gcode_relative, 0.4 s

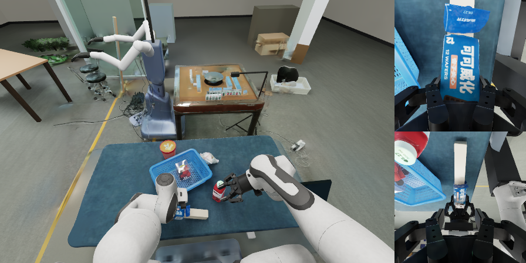R 296 -124 282, -3 76 -65, -100 -3 0, 47. L 284 135 123, -3 4 -100, -100 -5 3, 50. Camera -45 18 1063, 69 -5 -72, -7 -100 0

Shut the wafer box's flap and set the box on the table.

T1 G91 G1 X1.7 Y57.2 Z-2.9 A1.8 B-0.1 C0.2 S0.0
T2 G91 G1 X-0.5 Y33.6 Z-11.2 A-3.0 B0.0 C0.0 S9.8
